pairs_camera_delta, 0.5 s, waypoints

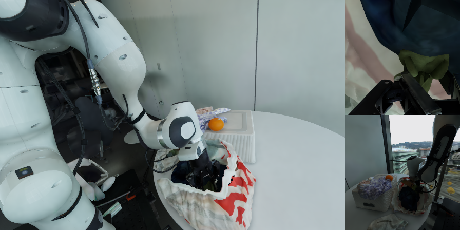R 138 282 530, 32 94 12, 89 -34 30, 47. Camera 557, -20 -90 -40

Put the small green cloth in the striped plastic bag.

position x=+5 y=+4 z=-5 rotation rx=-0.2 ry=+0.6 rz=+0.5 grip=+41
